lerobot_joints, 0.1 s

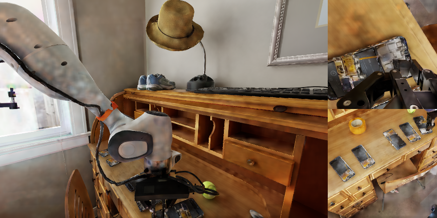R joints -42 40 5 -102 -5 143 -75, 515 -401 212, 0 -2 -100, -65 76 -2, 20. Camera 232 -642 638, 78 60 -19, 61 -79 0
{"j1.pos": -41.9, "j2.pos": 40.3, "j3.pos": 4.6, "j4.pos": -102.5, "j5.pos": -5.0, "j6.pos": 142.8, "j7.pos": -75.4, "grip.pos": 24}

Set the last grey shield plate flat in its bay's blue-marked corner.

{"j1.pos": -46.2, "j2.pos": 43.2, "j3.pos": 8.1, "j4.pos": -96.3, "j5.pos": -7.4, "j6.pos": 138.1, "j7.pos": -92.0, "grip.pos": 0}
